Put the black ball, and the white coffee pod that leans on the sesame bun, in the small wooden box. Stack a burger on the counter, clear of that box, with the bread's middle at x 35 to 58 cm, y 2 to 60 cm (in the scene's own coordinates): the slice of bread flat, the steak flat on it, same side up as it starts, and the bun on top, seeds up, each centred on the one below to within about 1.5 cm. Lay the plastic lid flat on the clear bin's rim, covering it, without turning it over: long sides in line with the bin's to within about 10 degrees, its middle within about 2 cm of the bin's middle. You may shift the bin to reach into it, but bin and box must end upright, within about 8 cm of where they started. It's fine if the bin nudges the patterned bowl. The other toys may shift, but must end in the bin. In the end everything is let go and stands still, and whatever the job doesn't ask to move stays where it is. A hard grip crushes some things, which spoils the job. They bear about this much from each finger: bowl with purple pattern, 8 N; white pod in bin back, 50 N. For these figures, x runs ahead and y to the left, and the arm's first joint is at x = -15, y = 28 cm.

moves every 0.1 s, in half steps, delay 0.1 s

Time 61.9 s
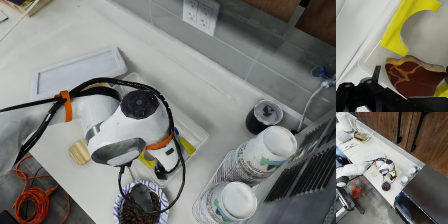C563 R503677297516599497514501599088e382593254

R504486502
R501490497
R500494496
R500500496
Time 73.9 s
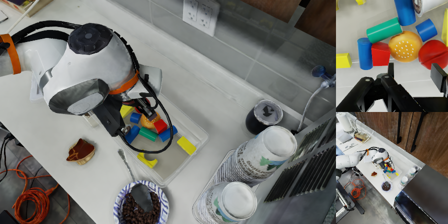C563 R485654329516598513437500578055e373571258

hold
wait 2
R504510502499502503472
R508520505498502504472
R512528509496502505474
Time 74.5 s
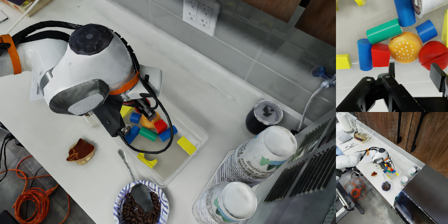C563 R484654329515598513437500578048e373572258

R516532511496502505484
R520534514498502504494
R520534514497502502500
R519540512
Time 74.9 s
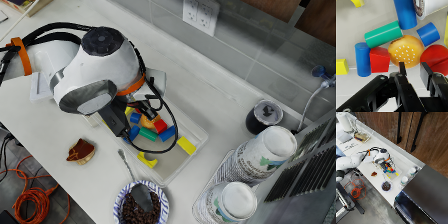C563 R485659330512599511437499577027e375579260

R516544511
R512546509
R509542506
R509532506
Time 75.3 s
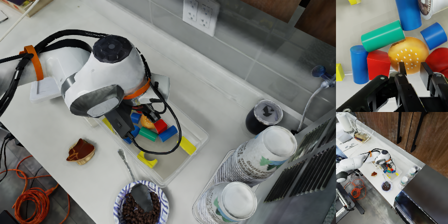C563 R486665330511599510437499577027e377586261

R509522506e503528505
R511518507
R511516507
R511516507
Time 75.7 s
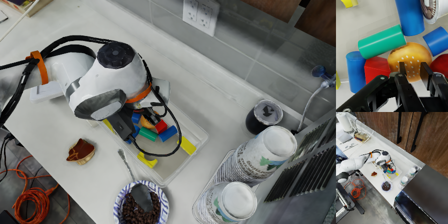C563 R486670330510599509437499577027e378589261

R511516507
R515514502
R520514495
R524514490
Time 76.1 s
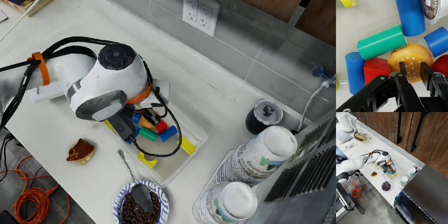C563 R486670330510599509437499578027e378590261

R527516486e510538497
R528516485e509536495
R529518482e509534495
R519514489
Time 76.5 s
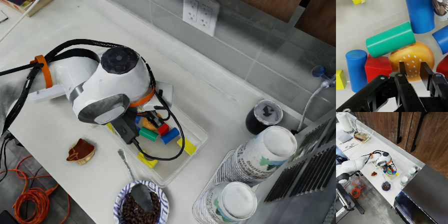C563 R489670328511599510438499578027e379592260

R510510494
R501500502
R495490508
R488496507497498499514
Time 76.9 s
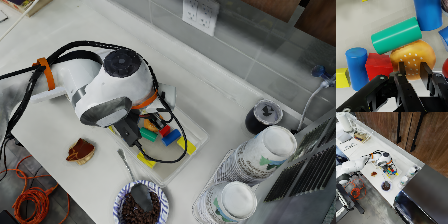C563 R491670327512599511438499578027e379594260

R483500506497498499514
R483506503497500499526
R485510502497500499517
R491510501497500499528
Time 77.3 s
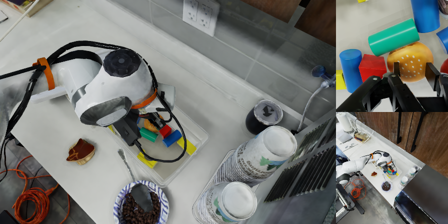C563 R490671328511599510437499578045e379594260

R494510501498500497521
R497514502498500497526
R498520504498500497517
R498516504498500497514
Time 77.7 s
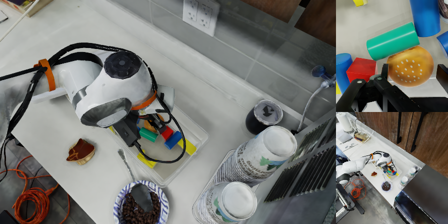C563 R489673328510599510437499578073e379594260

R500512504500500496507
R500508504
R503506505
R500506504
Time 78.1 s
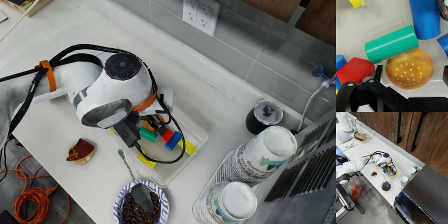C563 R489674328510599510437499578084e379594260

R500504504
R499504503
hold
R498494497
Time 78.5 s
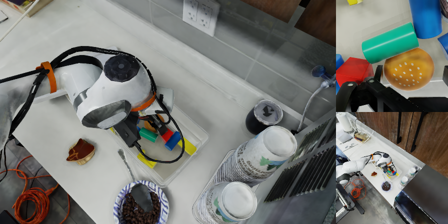C563 R489675329512599511437499578084e379594261

R499490494
R499490494
R500492496
R501498497
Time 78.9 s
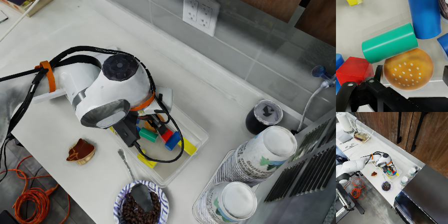C563 R489675329512599510437500578084e379593261

R499502498
hold
hold
hold
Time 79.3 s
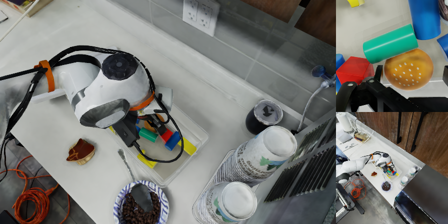C563 R489674328512599510437500578084e378592261

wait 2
R507498503505502501500
R511496503510502501500
R516494504514500501500
R518494503519500500500
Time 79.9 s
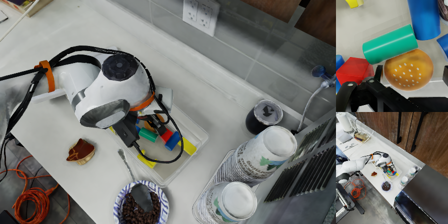C563 R489674328512599511438499578084e379592260

R515500502514498501500
R508508502513496502500
R502512503508496502500
R501516506508496502500
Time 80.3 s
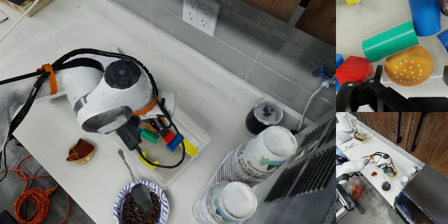C563 R491674328512598515439496579084e379592259

R501516506507494500500
R501516506507494500500
R503514505507494500500
R503512505505496501500
